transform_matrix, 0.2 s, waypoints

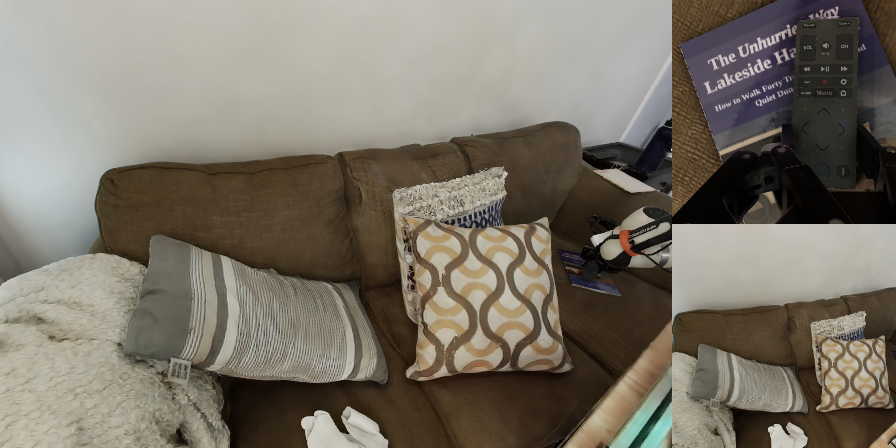R 366 -650 199, 21 -31 -93, -95 -29 -12, 47. Camera 144 674 947, 69 -45 -57, -51 -86 5
matrix: 0.234 -0.950 0.207 0.366 -0.905 -0.291 -0.310 -0.650 0.355 -0.115 -0.928 0.199; gripper: 0.047

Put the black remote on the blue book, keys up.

matrix: 0.259 -0.941 0.220 0.371 -0.901 -0.317 -0.297 -0.646 0.349 -0.122 -0.929 0.195; gripper: 0.008
